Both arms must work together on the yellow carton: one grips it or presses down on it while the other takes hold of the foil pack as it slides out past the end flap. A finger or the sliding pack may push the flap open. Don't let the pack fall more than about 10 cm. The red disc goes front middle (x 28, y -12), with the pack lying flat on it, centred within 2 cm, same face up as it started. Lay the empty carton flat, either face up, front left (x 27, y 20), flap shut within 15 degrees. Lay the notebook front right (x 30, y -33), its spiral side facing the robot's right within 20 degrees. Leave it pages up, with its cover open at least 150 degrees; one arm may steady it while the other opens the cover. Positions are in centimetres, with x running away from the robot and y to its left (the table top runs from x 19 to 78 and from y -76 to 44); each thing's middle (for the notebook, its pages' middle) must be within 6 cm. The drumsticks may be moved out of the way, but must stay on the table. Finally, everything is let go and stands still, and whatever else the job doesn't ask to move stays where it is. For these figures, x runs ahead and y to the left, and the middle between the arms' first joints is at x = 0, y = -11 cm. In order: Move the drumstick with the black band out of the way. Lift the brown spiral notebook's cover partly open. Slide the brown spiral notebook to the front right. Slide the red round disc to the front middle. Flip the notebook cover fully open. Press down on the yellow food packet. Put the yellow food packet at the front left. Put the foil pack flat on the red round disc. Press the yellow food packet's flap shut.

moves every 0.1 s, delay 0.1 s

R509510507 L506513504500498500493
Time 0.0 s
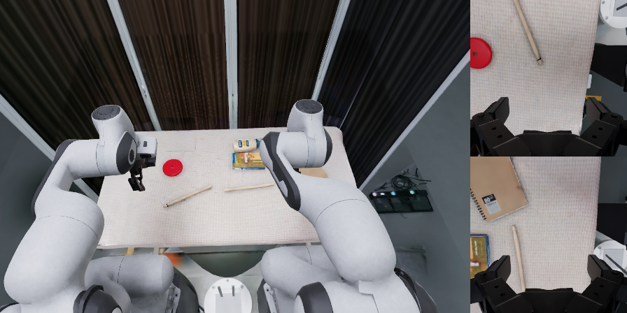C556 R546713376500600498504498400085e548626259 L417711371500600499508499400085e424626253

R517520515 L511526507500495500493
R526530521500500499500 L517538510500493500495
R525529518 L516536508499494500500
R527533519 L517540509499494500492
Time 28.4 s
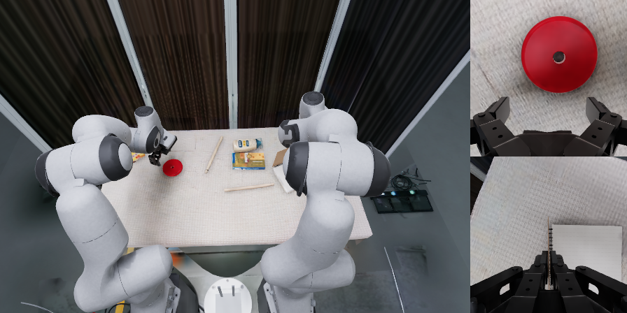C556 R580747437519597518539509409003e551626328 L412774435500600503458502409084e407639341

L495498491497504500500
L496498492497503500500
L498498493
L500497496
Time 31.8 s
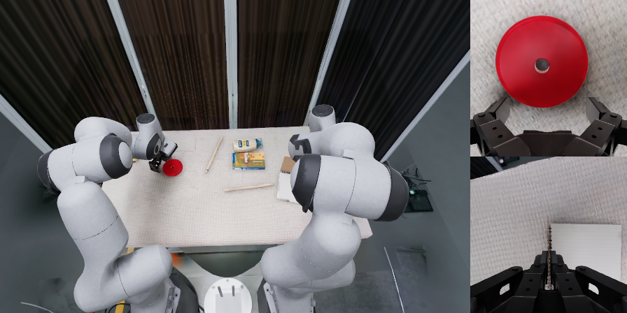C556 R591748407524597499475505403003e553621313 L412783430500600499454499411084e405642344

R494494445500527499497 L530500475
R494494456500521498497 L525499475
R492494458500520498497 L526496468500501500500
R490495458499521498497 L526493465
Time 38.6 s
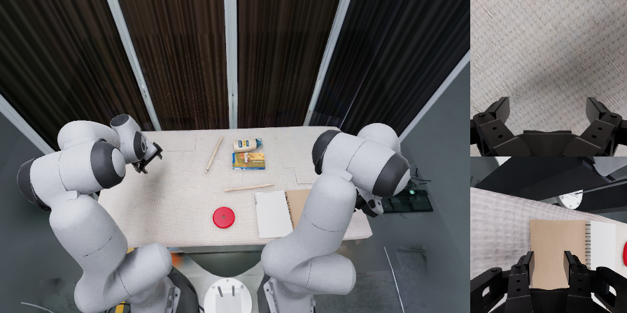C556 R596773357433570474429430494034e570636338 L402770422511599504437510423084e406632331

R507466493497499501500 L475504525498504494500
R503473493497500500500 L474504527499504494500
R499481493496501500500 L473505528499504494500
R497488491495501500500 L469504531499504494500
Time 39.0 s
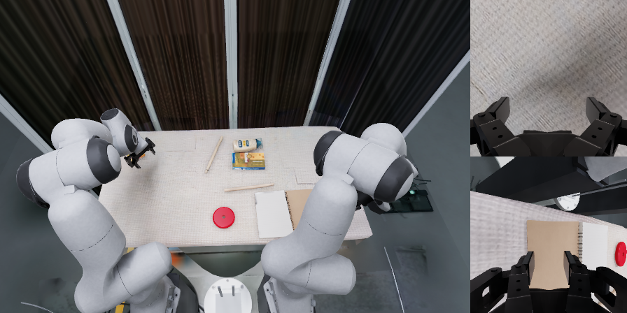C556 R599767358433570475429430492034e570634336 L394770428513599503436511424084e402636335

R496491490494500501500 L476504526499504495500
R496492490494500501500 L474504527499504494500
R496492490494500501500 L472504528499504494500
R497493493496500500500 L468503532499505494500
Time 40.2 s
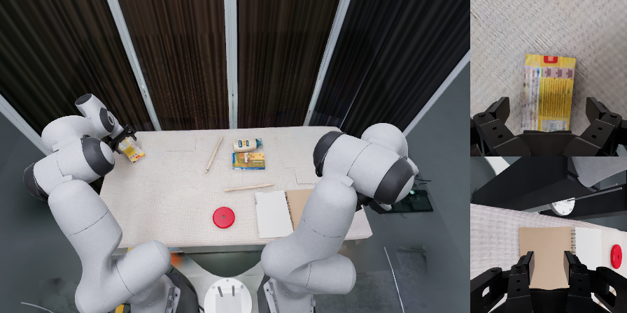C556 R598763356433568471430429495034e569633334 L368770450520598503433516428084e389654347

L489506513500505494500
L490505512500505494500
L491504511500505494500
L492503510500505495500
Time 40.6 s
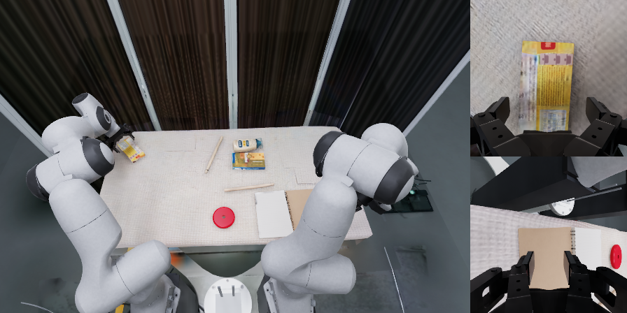C556 R598763355433568471430429496034e569633334 L364772452522598502431517429084e386659349

L494503510500505495500
L494503510500504495500
L495502508500504495500
L497501506501504495500
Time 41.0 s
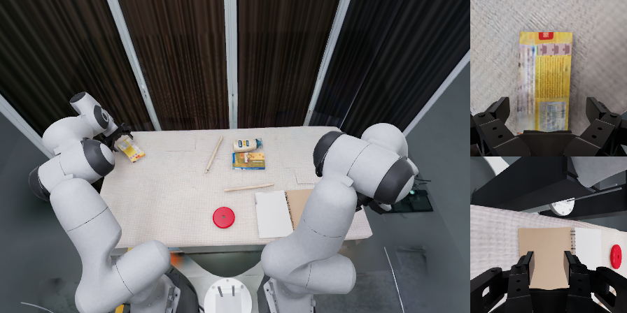C556 R598764356433568471430429496034e569633334 L362773454523597501430518431084e385662351

L499500504501503496500
L500499503500503496500
L501499502500503496500
L502499502500503496500
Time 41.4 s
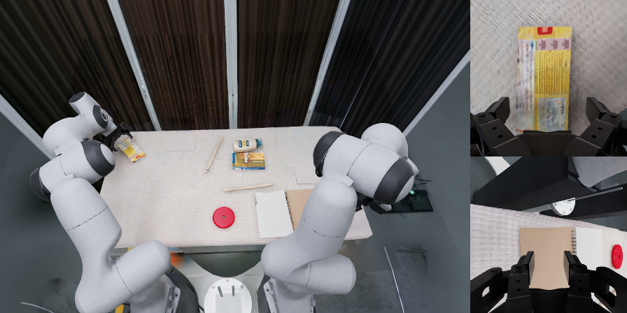C556 R598764356433569471429429495034e569633334 L361774455524597501430518431084e384664351

L501499502501502496500
L501500502501501497500
hold
hold
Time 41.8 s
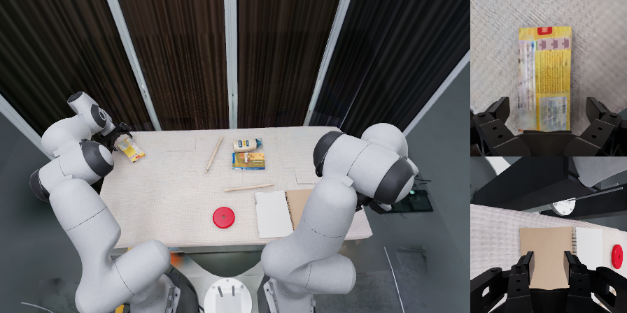C556 R598764356433569471429429495034e569633334 L361773455526597501429520433084e383665351

L503499501
L503499500
hold
hold
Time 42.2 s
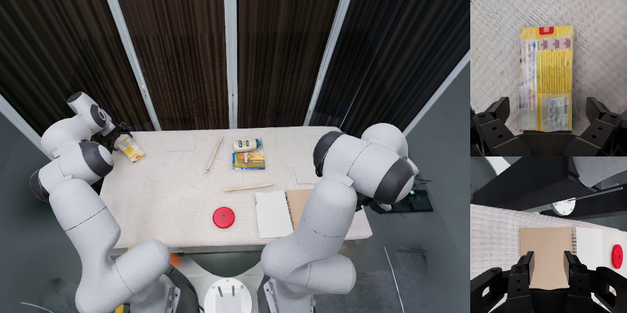C556 R598764356433569471429429495034e569633334 L361773456527596501429521433084e383666351

hold
hold
R485501502503498501505 L500504501
R470501504507495501505 L500508504
R456502506509493502500 L500512506
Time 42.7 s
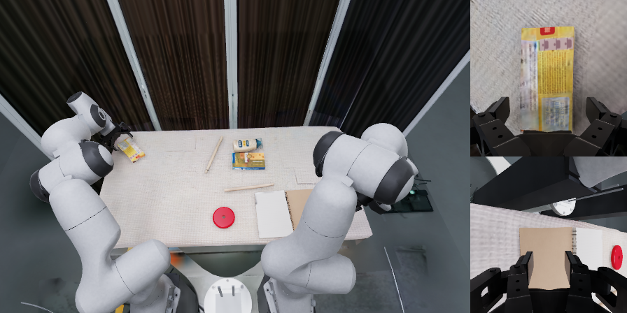C556 R598764356433569471430429494036e569633334 L362773456527596502429521433084e383666351

R459500506509495502500 L500512507500499501500
R457499506509495502500 L500514507
R457498506511495502500 L499516506
R453498506512494502500 L498517506
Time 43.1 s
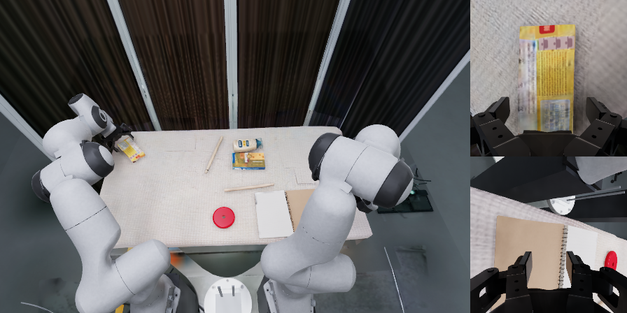C556 R586765357434570472432429483039e565629329 L362776456528596501429522433084e383668352

R461498505510495502500 L498514506
R459498506510495502508 L497510507
R457499507511494502508 L497507507
R453499507512494502505 L497504508501499503500
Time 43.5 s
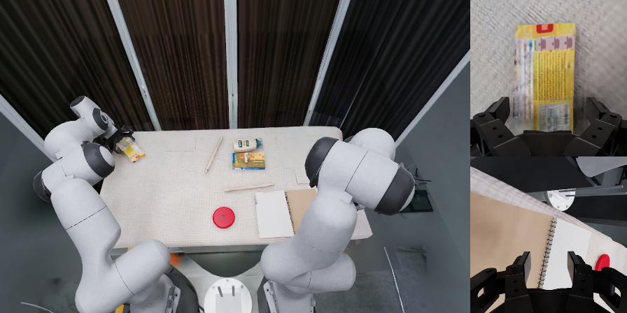C556 R575766358435571473435429473042e562626324 L362779456529596500430522432084e382670353

R461499505510495502500 L497503508502499503500
R460498505510495502500 L501503509501499503500
R459499506510494502500 L506503510
R454499507511493502500 L511502510
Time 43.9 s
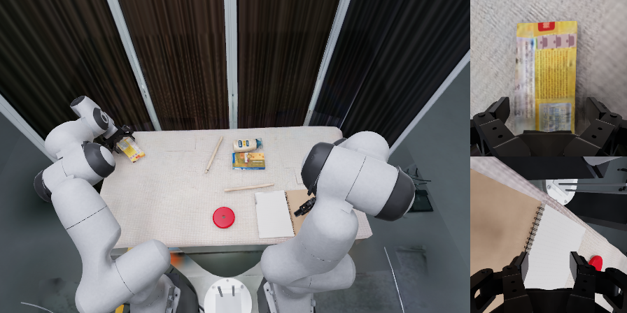C556 R561766359435572476439431460047e558623319 L363779456529596501429522433084e382670353

R462499506509495502500 L509502509
R460499506510494502507 L505502507
R459499507511494502507 L500502505501498502500
R454499507512493502505 L497502504501497502500
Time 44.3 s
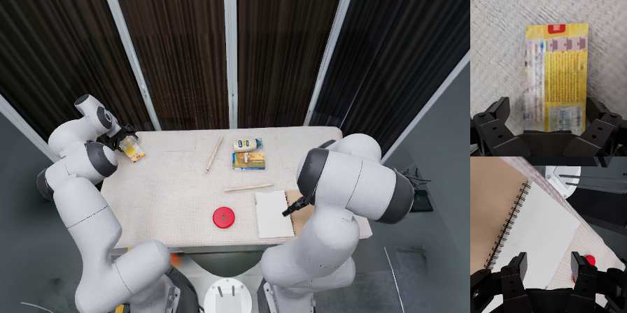C556 R549767360435573478444434449052e555622316 L366779458529596500428522434084e384670354

R462499506509495502500 L497502503501497502500
R461499506509494502500 L497505503498497505500
R459499507510494502500 L497507503495498507500
R455500508511493502500 L498508503493499509500
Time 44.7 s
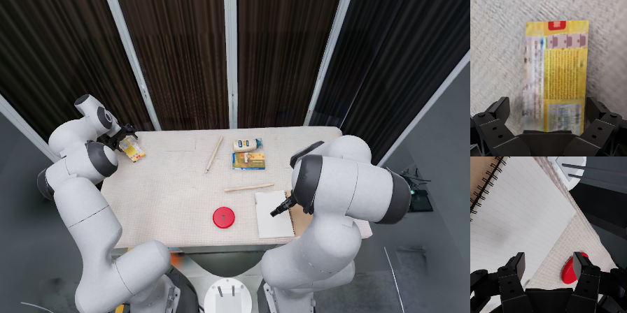C556 R539767361435573480449438441054e553621313 L365779458528596501429521433084e384670354

R462500506509495502500 L498506503493500508500
R461500505509494502508 L498506502492500508500
R459500506510494502508 L496506501491500509500
R455500507511493502505 L494507501490500510500
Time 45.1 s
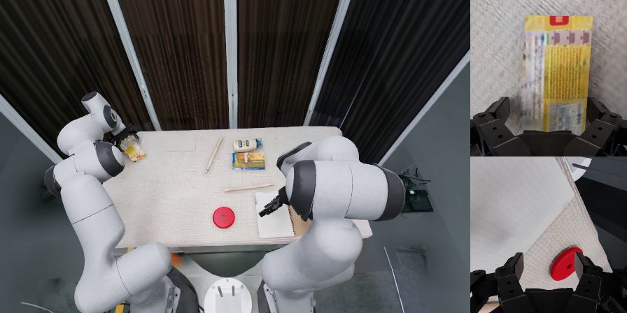C556 R525768363435574483455444431060e550621312 L365782460520598496428512431084e388673357

R462499506509494501500 L495506501491500508500
R461499506509494502500 L494504497494500506500
R459499507510493502500 L493502493496500504500
R454500508512493503500 L492500489497499502500
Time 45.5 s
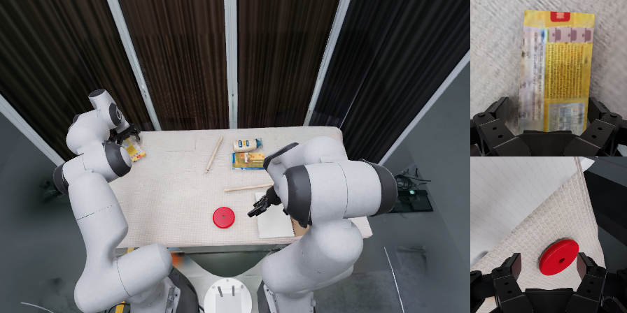C556 R513768364435574485461450422062e546621312 L365783460514599490428503431084e390676360

R462500507509494502500 L492499488497499502500
R460501506509493502507 L494499489497500502500
R459502507509493502507 L496499490
R453503510510492502500 L497498491
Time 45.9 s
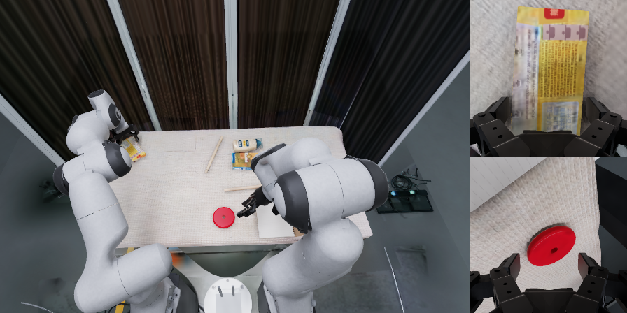C556 R502768364434574488468458415067e543621312 L364784459513599489428502431084e390676360

R460503510508494502500 L498498491
R457505511508493502500 L498498491498500501460
R455506512509493502500 L498498491498500501460
R450506513510492503500 L498497492498500501460
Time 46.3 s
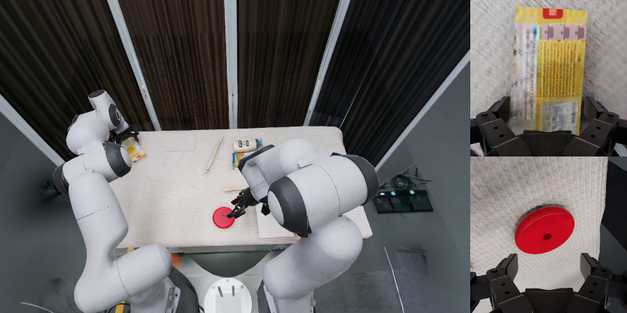C556 R492767365434574490474465410070e540621312 L364784459513599489428502431080e390676360

R457506512508494502500 L498497493498499500460
R455507512508493502508 L499497493498500500460
R453507513509493502508 L500497495499500500460
R448507513510492503505 L501498497499500500460
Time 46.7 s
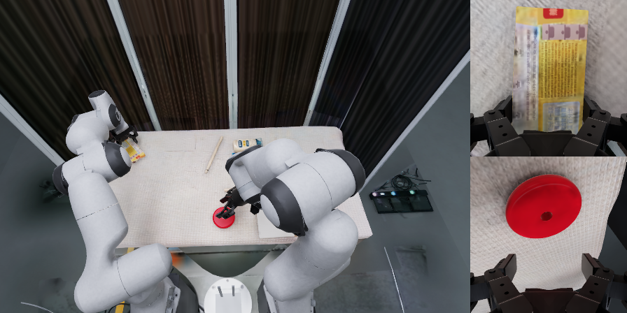C556 R479768366433574492483474405075e535622315 L363784458512599488428500431069e390676360

R455506511507494503500 L502498499
R453507511508494503500 L502498500
R451507512509493503500 L502498502
R448507513509493503500 L501498502
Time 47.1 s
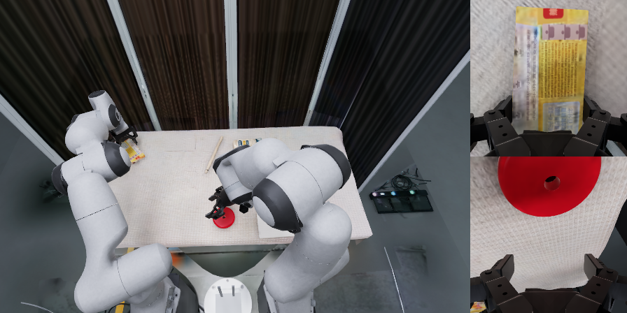C556 R468768367432573494489482402078e531623317 L363784456511598487428499431069e390675359

R454507512507494502500 L501499502
R457507511507495502507 L500491502
R461506511506495502507 L499485501
R464506510506496502500 L499481501
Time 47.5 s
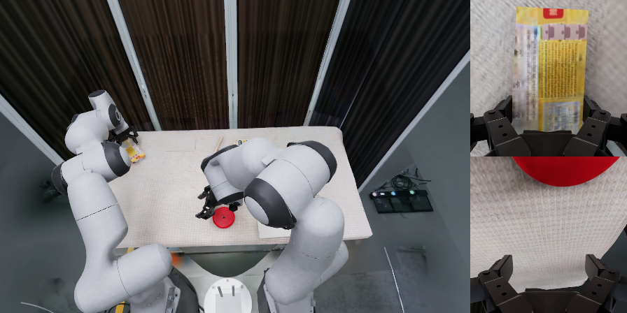C556 R457769368431573495497491400081e526626320 L364783457512598487428499431069e390675359

R467505510505497502500 L499480501
R471505509504498502500 L500483500
R474505508503498502500 L501488500
R477504508502498502500 L501491499
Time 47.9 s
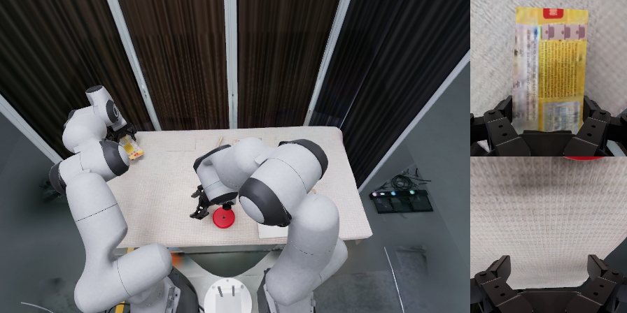C556 R450770369431572496501496400085e523627322 L363777457511598487428499431069e391672358

R478504507502499502500 L501493499
R478503507502499502500 L501494499
R478503506502499502500 L501493500
R480503506 L501494500
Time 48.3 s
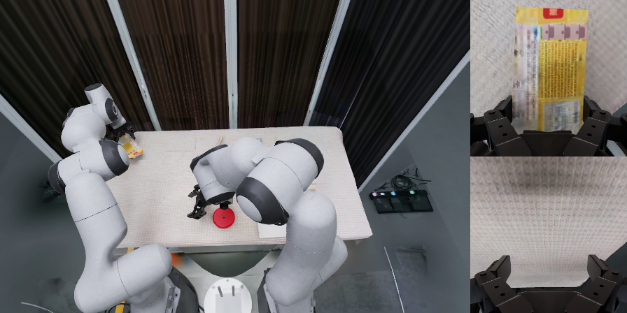C556 R447770370431572497504499400085e522628323 L363774457511598487428499431069e391671358

R483503506 L500496500
R485503506
R487502506
R487502505
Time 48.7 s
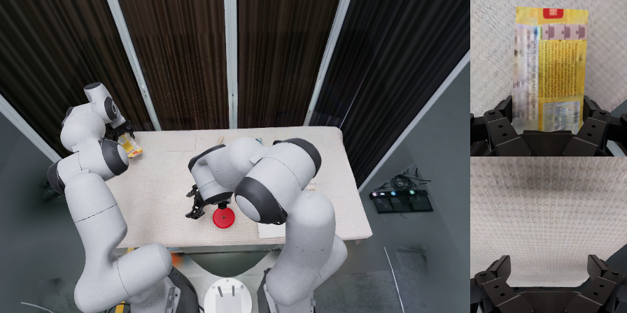C556 R445770370431572496505500400085e521629324 L363773457511598487428499431069e391670358

R489502504
R493502503
R496502502
hold
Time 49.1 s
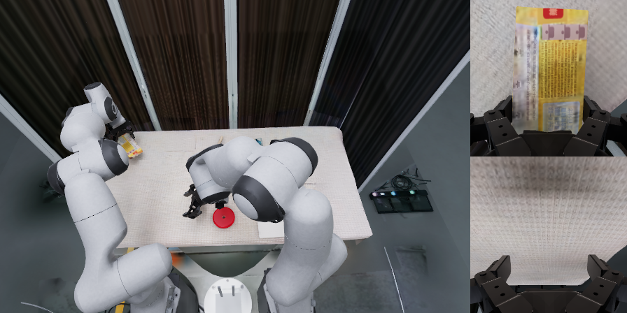C556 R442771371430571497504500400085e520630325 L363773457511598487428499431069e391670358

hold
R501498500
R501498500
R501498500
R501498500
R501498499
R501498499
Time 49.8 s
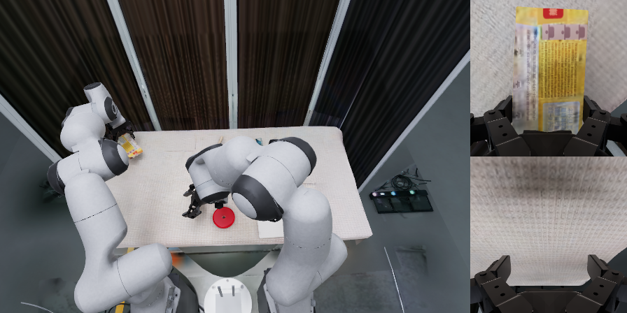C556 R442771372430571497504500400085e519630326 L363773457511598487428499431069e391670358

R501498499
R501498499
R501498499
R501498499
R501498499
R502499499
R502499499
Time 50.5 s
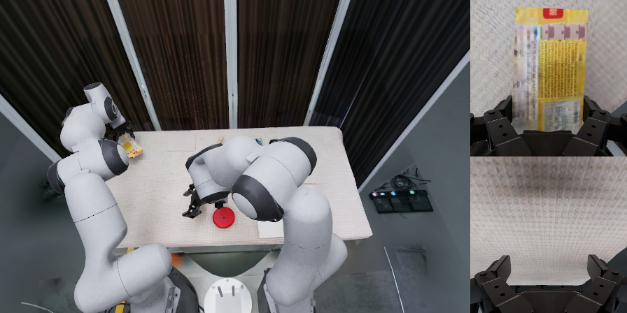C556 R442771372430571497504500400085e519630326 L363773457512598487428499431069e391670358

R502500499
hold
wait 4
L506501487500496500490
L511501473500493500490
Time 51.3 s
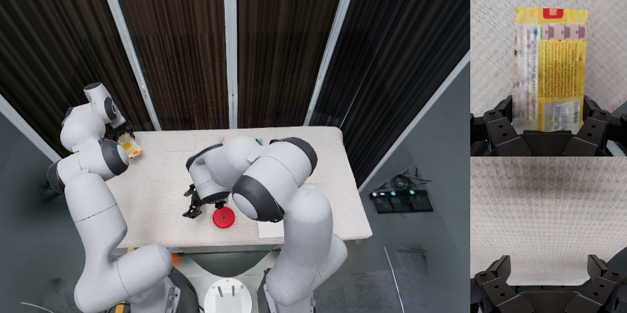C556 R442771371430571497504500400085e520630326 L363773457512598487428499431069e391670358

L516501460500490500490
L514499463500491500490
L516497458500490501490
L517497455500489501490
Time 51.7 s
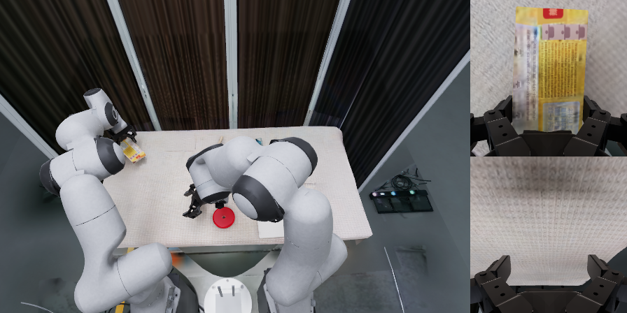C556 R442771372430571497504500400085e520630326 L367774449514598488433501426069e391661353

L520497450500487502490
L516497459500490502490
L516497458500490502490
L517497457500489502490
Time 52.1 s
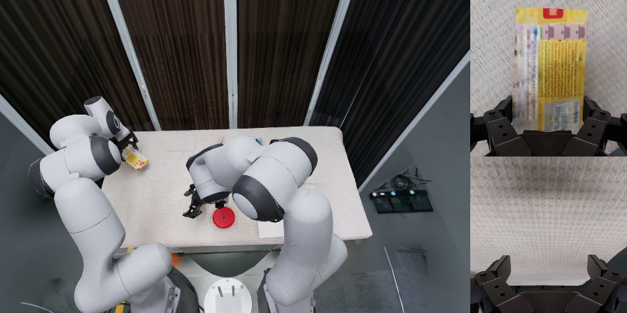C556 R442771372430571497504500400085e520630326 L371774439515598489440500420069e393652348

L518498453501487501490
L514498462501490501490
L514497460501489502490
L515496459500488502490
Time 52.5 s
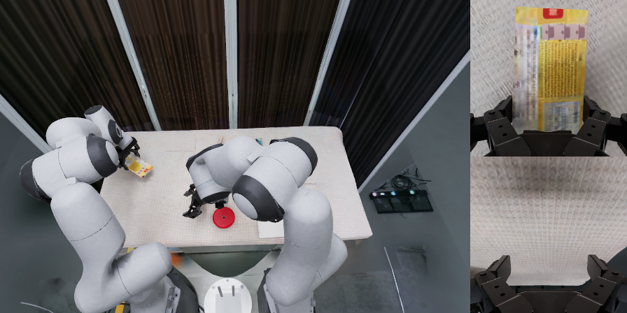C556 R442771372430571497504500400085e520630326 L376775427516598490448500414069e396643341

L518497455500487502490
L514496464501490502490
L514496463501490502490
L514496462501489502490
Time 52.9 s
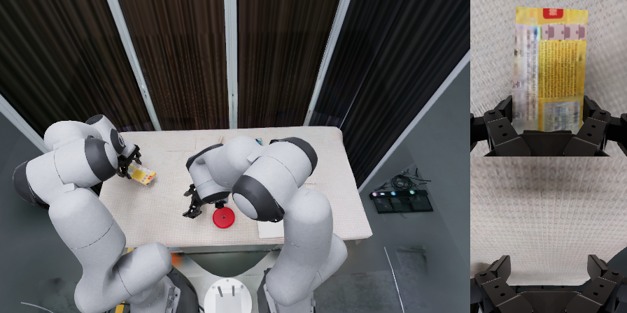C556 R442771371430571497504500400085e520630326 L381775417517598491456499410069e399638336

L516497457501488502490
L513497466501490502490
L514496464501490502490
L515495463501489502490
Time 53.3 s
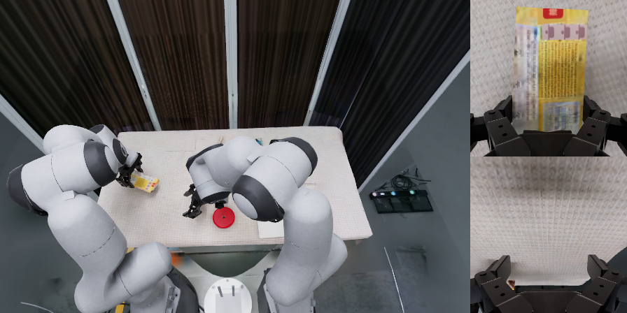C556 R442771371430571497504500400085e520630326 L386775404518598492466499406069e403632329

L517496459501488502490
L514495468501490502490
L515495467501490502490
L516495466502489502490
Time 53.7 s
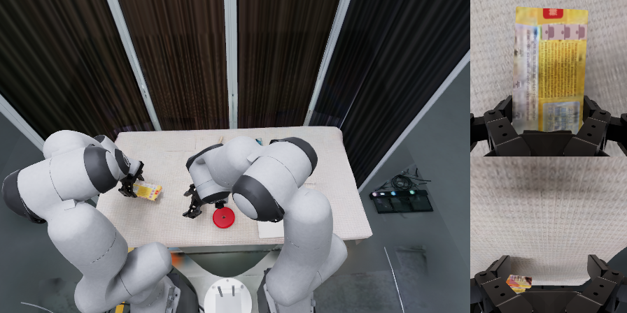C556 R442771371430571497504500400085e520630326 L390776393518598494476498403069e406628323

L519495462502488501490
L515495470501491502490
L515497468501490502490
L515498467501488502490
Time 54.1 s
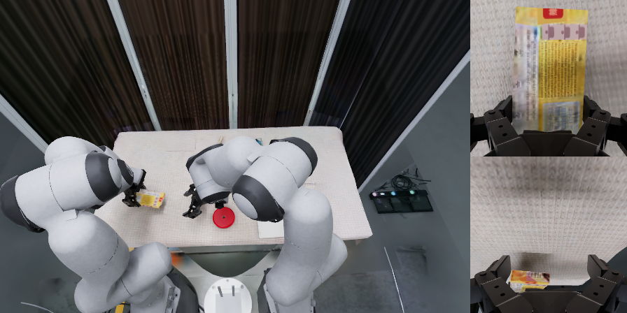C556 R442771371430571497504500400085e520630326 L395776382519598495485498401069e410625317

L516500466501487502490
L513509472501486502490
L509516480501486502490
L506519490501490502490
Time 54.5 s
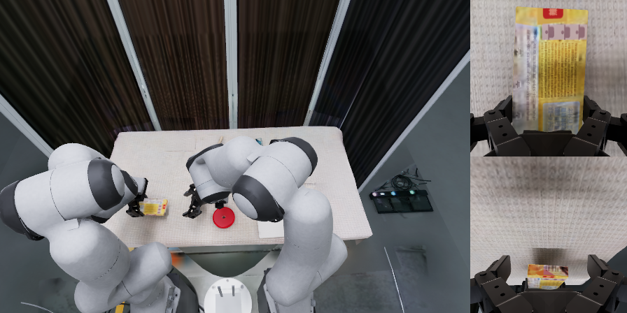C556 R442771371430571497504500400085e520630326 L399777373519598497496498400069e413623313

L504520498501494502490
L504516504501497501490
L503512507
L502508508501501501515
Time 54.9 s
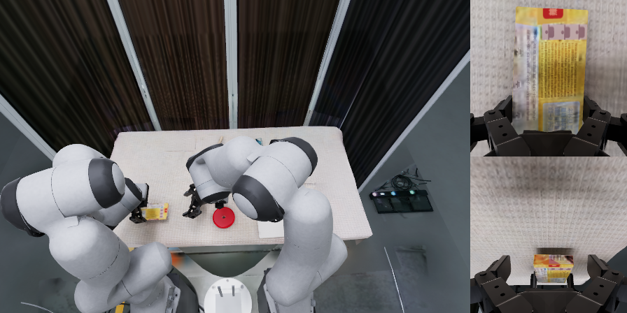C556 R442771371430571497504500400085e520630326 L400782368518598500507498400069e412623314

L501505509501502501515
L501504509501502501515
L502504509501502500509
L503503508501502494500
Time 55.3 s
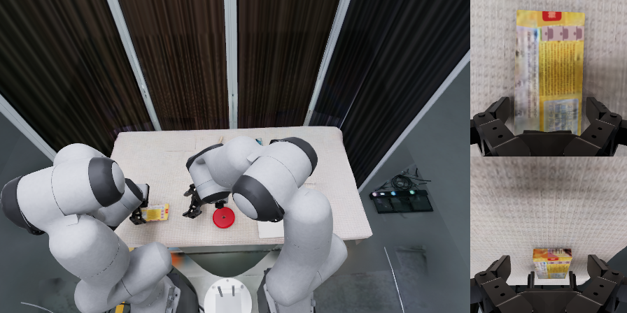C556 R442771371430571497504500400085e520630326 L400782368517598500507499400084e412624315

L503502506501501487500
L503501503500501481500
L502499502500501477500
L500497502501501476500
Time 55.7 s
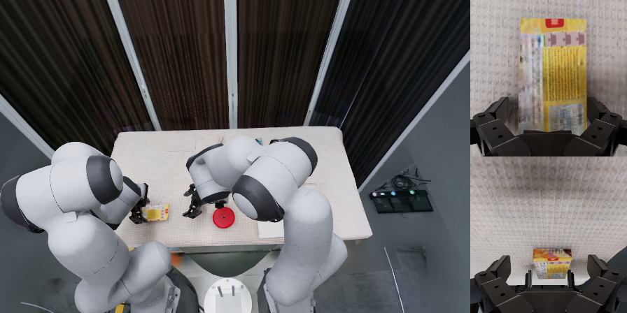C556 R442771371430571497504500400085e520630326 L401783369527596501505499400084e410624317

L501497503501501475500
L500498503501500482500
L500499503501500488500
L502501502500500493500
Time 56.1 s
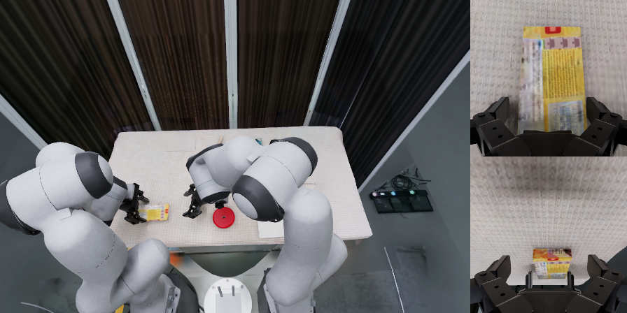C556 R442771371430571497504500400085e520630326 L401782370545589502504500400084e404626318

L503502502500500495500
L503500501500500496500
L502499501500500496500
L502499501500500496460
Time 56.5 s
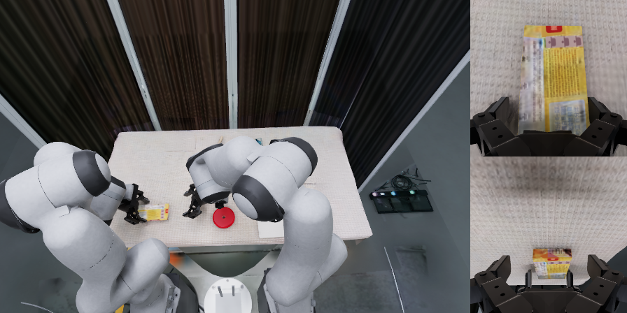C556 R442771371430571497504500400085e520630326 L401783370547588502504500400084e403627319

L501499501500500497460
L501499501500500497460
L500499501500500497460
L500499501500499497460
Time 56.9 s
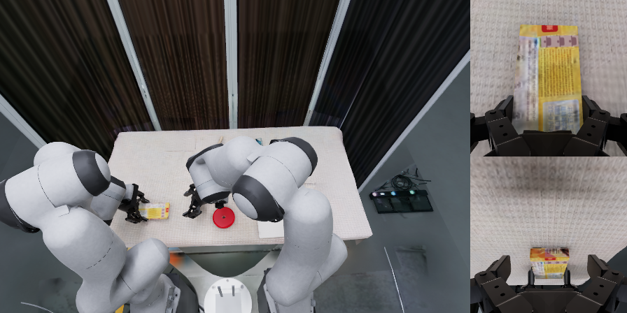C556 R442771371430571497504500400085e520630326 L402783370548588502504500400068e402627319

L500499501500499497460
L500479501500500498460
L500459500
L499461499
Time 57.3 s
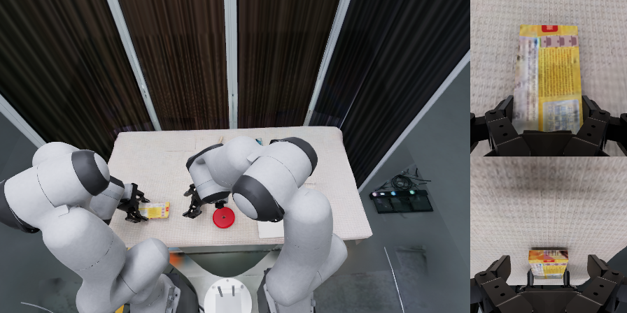C556 R442771371430571497504500400085e520630326 L402782370551586502504500400068e402627319

L498467497
L498478494499499503490
L500488490498499502490
L501493488497499502490
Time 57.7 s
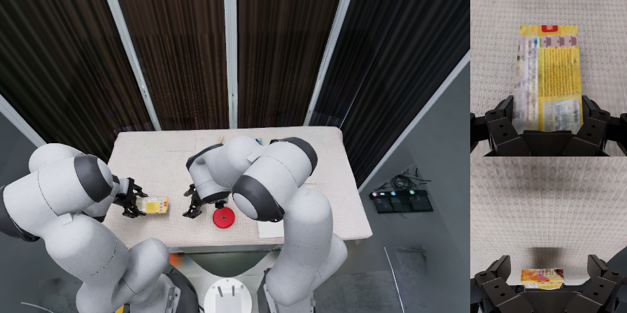C556 R442771371430571497504500400085e520630326 L401774373552586504503502400068e406624314

L500494489497499502490
L500494491498499502490
L499494495
L500495498
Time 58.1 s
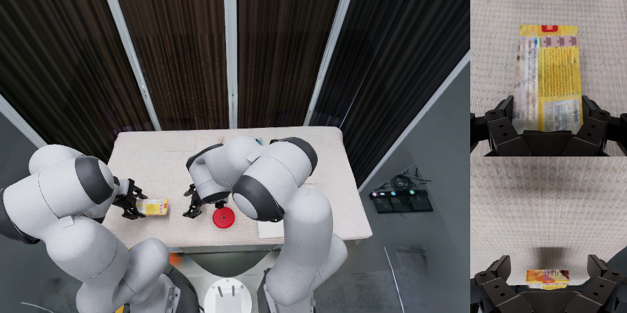C556 R442771371430571497504500400085e520630326 L402774370551586502504500400068e407623312

L500497499
hold
hold
L500502501
